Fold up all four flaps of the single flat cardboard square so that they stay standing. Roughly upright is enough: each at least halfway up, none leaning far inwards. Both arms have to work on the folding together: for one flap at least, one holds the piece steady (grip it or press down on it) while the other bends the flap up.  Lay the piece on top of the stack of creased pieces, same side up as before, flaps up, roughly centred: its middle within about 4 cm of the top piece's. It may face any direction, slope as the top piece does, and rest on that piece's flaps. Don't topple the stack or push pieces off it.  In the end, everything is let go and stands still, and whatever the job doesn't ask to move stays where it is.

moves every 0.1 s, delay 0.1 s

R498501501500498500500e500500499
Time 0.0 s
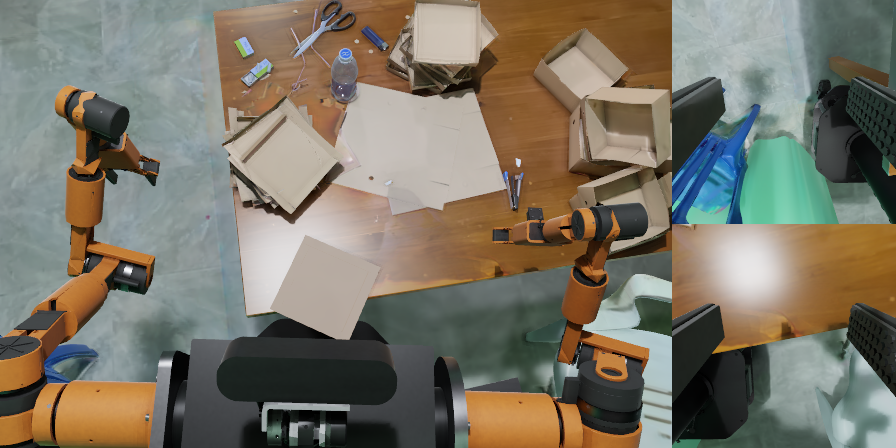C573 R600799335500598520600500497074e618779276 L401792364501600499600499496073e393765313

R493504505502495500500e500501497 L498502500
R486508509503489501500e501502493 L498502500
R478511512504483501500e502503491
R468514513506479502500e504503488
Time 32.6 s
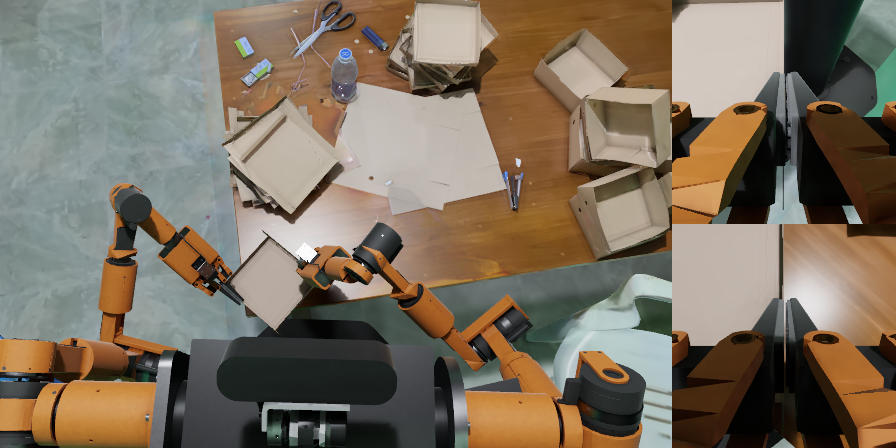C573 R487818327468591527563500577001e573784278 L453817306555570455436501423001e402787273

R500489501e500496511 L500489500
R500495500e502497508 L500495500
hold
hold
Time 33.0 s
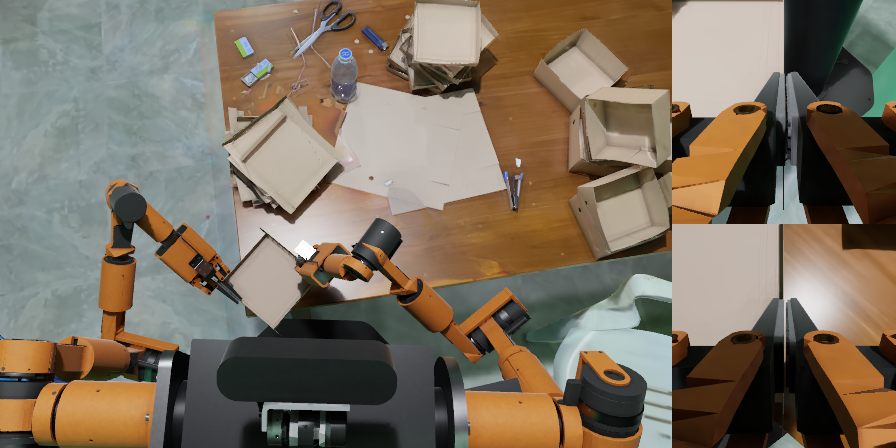C573 R486814327467591527563500578001e572782281 L453814306555571455436501423001e403787274

hold
R500498505 L500498505
R501496511501500501500 L501495511
R501495513 L501494513501500501500
R501495513 L501494513
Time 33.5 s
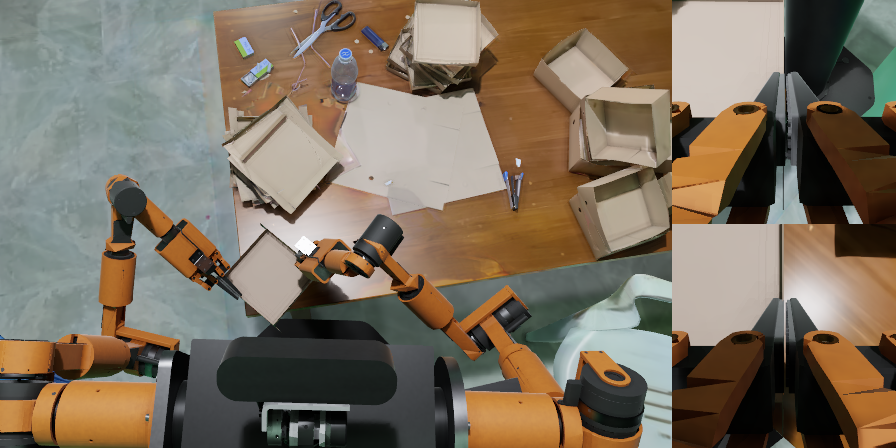C573 R487812330467590528563500577001e572782282 L453812309555571455436501423001e403786277

R500494513501500501500 L501494513
R501494513 L501495512501499501500
R501495513501499501500 L501494512
R500495513 L501494512e495495513
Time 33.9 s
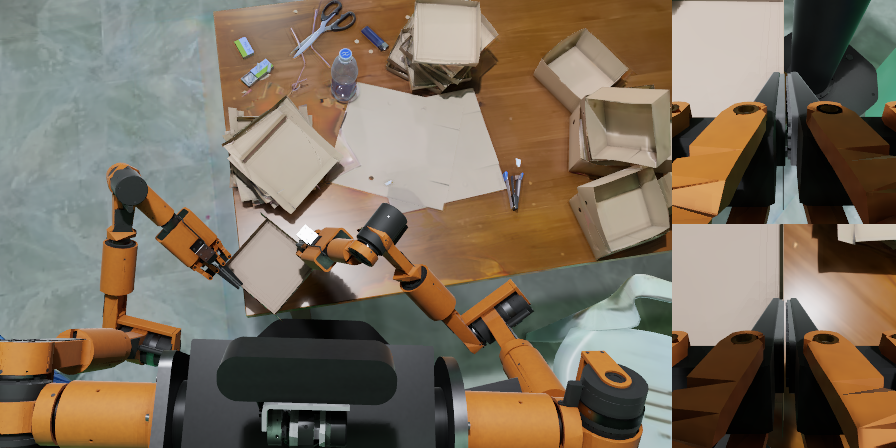C573 R487810335465589528563500578001e573780286 L453810314554572457437501423001e404784282

R501495512e504494513 L501494513501500501500e494495513
R501494513e505494513 L501494512
R501494514501499501500 L501494513501499501500
R501495513 L501494513
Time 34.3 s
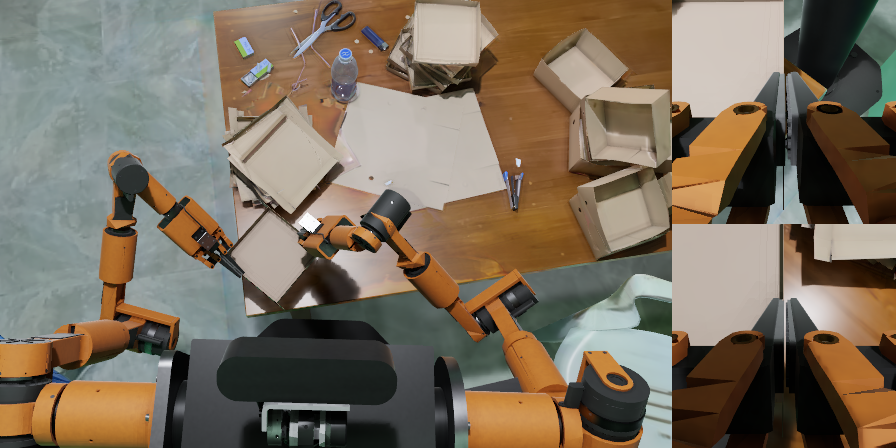C573 R488808341465589529562499578001e574778290 L454807320554573458437501422001e403782288

R501496512 L501495512
R501495513501500501500 L501495513501500501500
R501495513 L502495513
R500497509 L501496509
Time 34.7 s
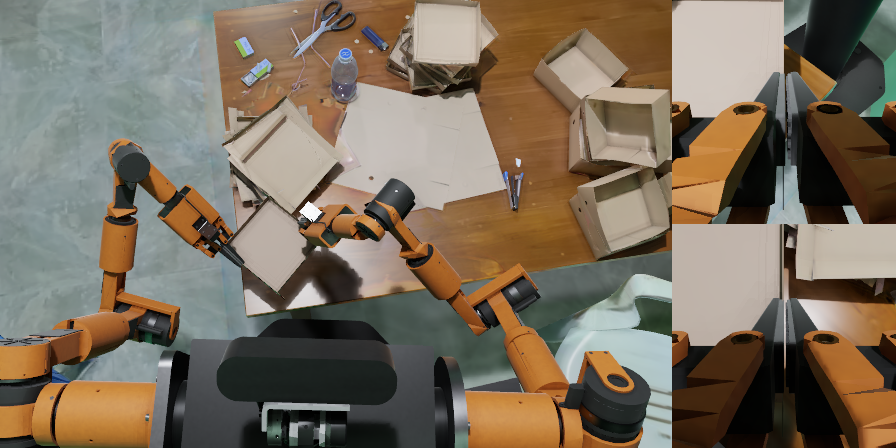C573 R488806346463588530562499578001e575777293 L455805325553574459437501422001e403780292

R500497510501499501500 L501496509501499501500
R501496513 L501496512e494494510
R501497513 L501496514e493493512
R500498509 L500497509
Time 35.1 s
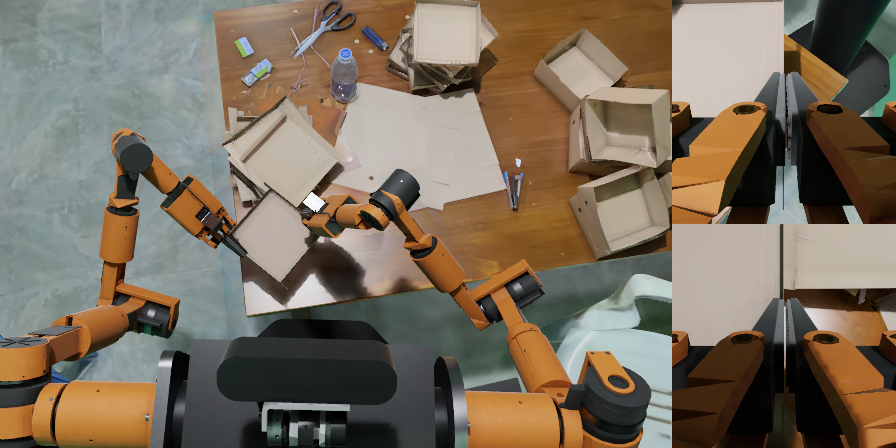C573 R489805351463588530562499579001e576775295 L456803329553575460438502422001e403778296

R500498510501499501500 L501498509501500501500
R501497513 L501498512501499502500
R501497513501500501500 L501497513
R501499509 L501498509
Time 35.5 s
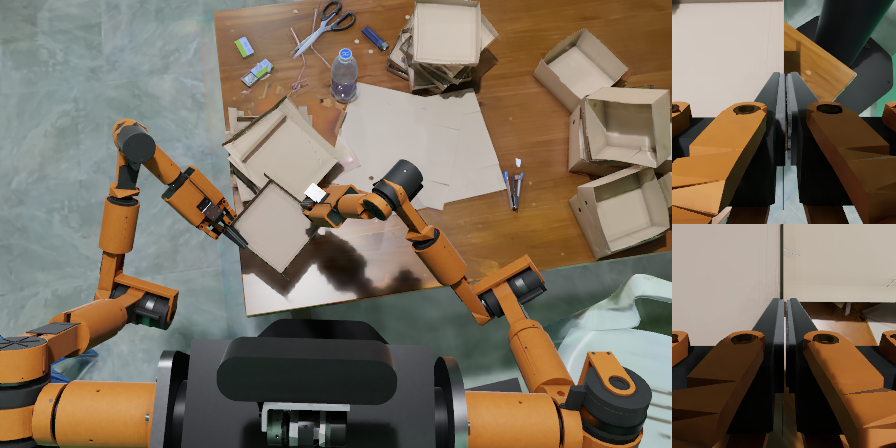C573 R489804356461587531561499579001e577774297 L456802334552576461438501421001e403776300

R501499510501500501500 L501499510501500501500
R500499513 L501499512
R501499514501499501500 L501498514501499501500
R501499510 L501498510
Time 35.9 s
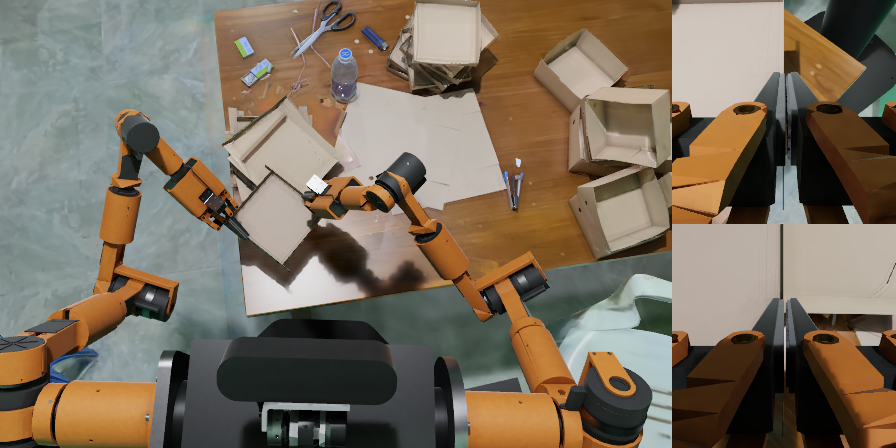C573 R490804361460586532561499579001e577773299 L457802339551577462439501421001e403773304

R500500509 L501499510
R500500513501500501500 L501500512501500501500e494493509
R501499514 L501499513e495493509
R501500514500499502500 L501499513501499501500
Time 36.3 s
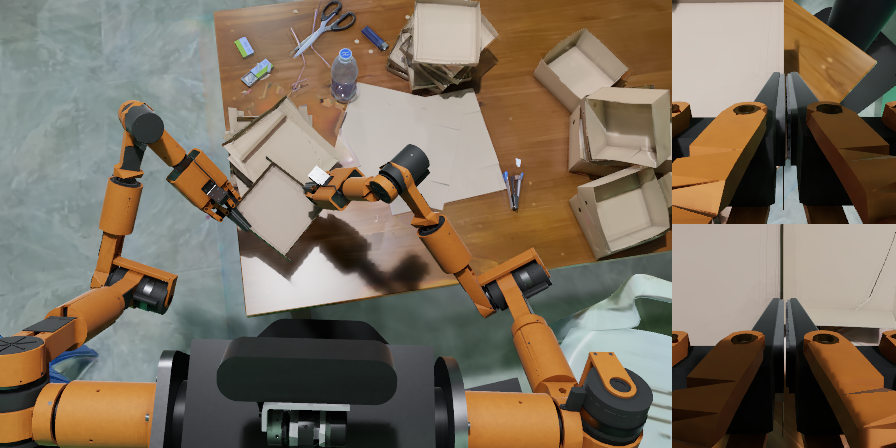C573 R490804366459585533560499580001e578772300 L458802343551578463439501421001e402771307

R501500514 L501499513501499502500
R502500514501500501500 L502499514
R501499514 L501499514501500501500
R500499508 L500499508
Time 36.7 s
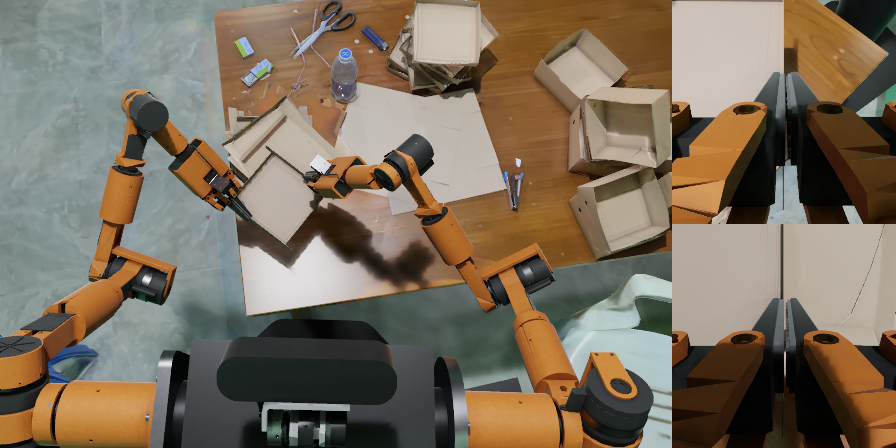C573 R490803372457584533560499580001e579771303 L458801349549579464440501420001e402768311

R500499508501499501500 L501500508
R501500512 L501500512501499501500
R501500514 L502499514
R501500514501499501500 L501499513501499501500
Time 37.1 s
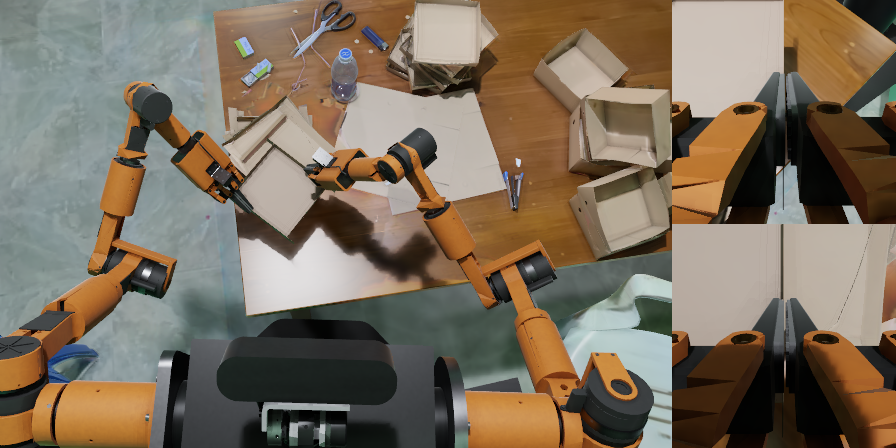C573 R491803376456583534559499581001e580770304 L459801354549580465440501420001e402765314

R501500514 L501499513
R501499514501500501500 L501499513501500501500
R500499514501500501500 L501499514501500502500
R500499508 L501499509
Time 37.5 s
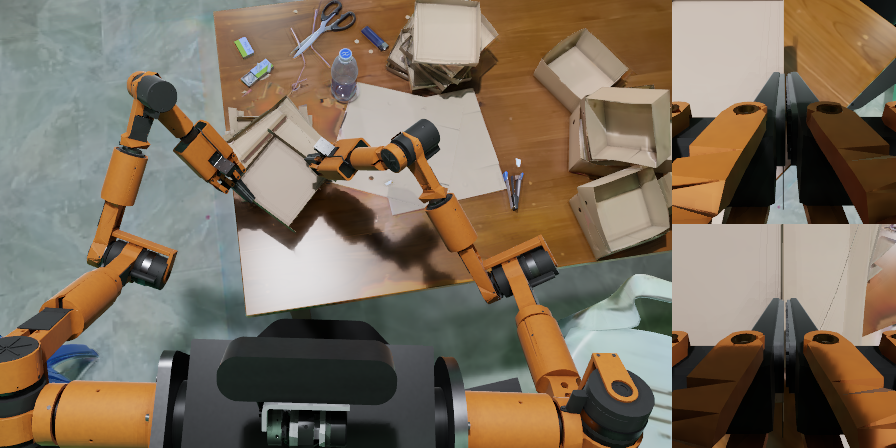C573 R491803382454582534558498581001e580768306 L459801359548581467441501419001e403762318

R501499508501500501500 L501499508
R501500512 L501500511501499501500
R501500514501499501500 L502499514
R501500514 L501499514501499501500
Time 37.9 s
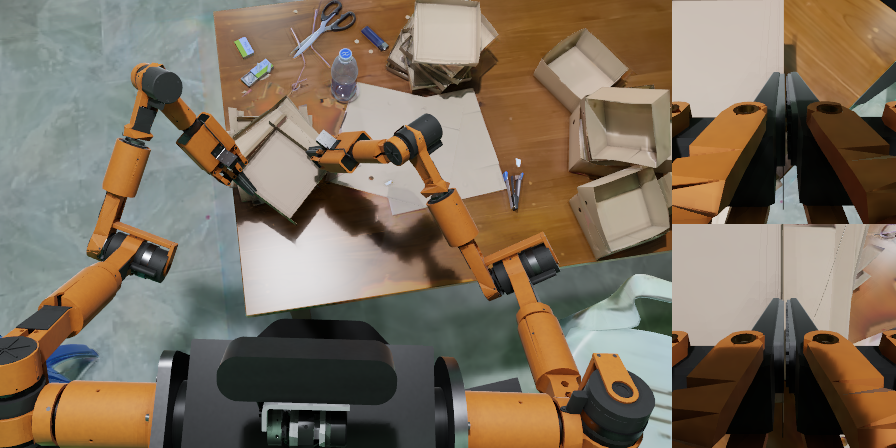C573 R492803387453581535558498581001e580767307 L460801363547582468441501419001e404759321

R501500514501499501500 L501499513
R500500513 L501499513501500501500
R500499511501500501500 L501499511e496491507
R501499509 L501499509501499501500e495493506
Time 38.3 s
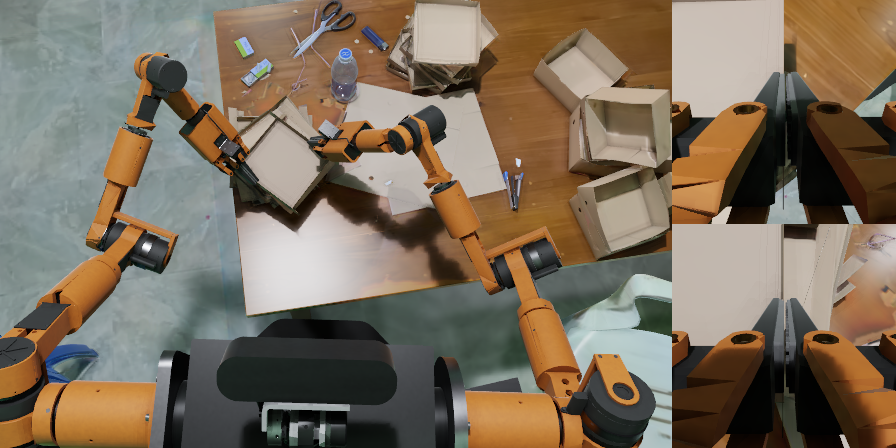C573 R492803393452580536557498582001e580765310 L461800369546583469442502419001e404755324

R501500508 L501499508
R500501508500500501500 L501500508
R500501508 L500501507
R501500507501500501500 L500500506501500501500
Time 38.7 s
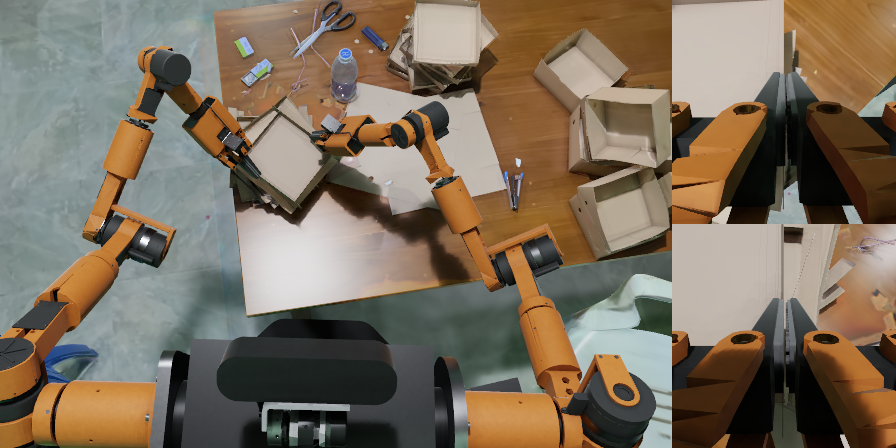C573 R493804396451580536557498582001e580764311 L462800372546584470442503419001e404752326

R501500506e495501498 L500500506
R501501506e494501498 L500500505
R499500504 L500500504
R500502503 L501501503
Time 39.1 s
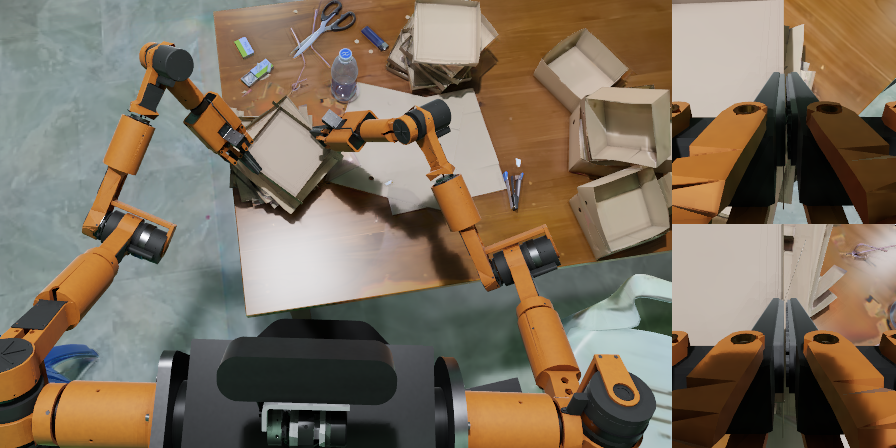C573 R493804399450579537557498582001e579764311 L462800375546584471442503418001e404750328

R501503503500499500500 L500502503
R500502503 L500503503500499501500
R500502503 L500502502
R501502502 L500502502
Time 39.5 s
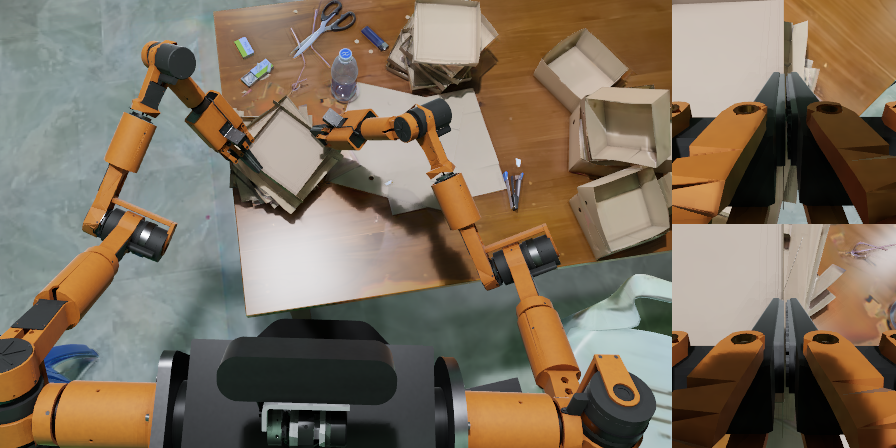C573 R494805400450579536557498582001e579763311 L463801376545584471443503418001e404749328

R500502502e496503495 L500502502
R500502502501500501500e496504495 L500502501
R500501501
R501503500 L500502500
